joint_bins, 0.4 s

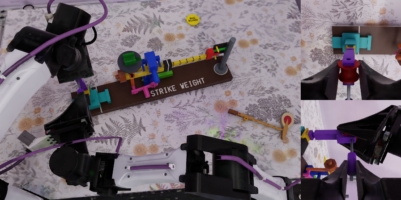R joints 80 129 88 38 67 -87, 254 176 196, 97 23 -2, 2 1 100, 14. L joints -26 92 87 -61 -18 -33, 334 187 184, 49 11 -86, 20 -98 -1, 29. Camera -47 19 813, 42 -2 -91, -7 -100 -1

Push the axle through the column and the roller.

134 123 120 128 133 129 0 129 128 128 128 128 129 0
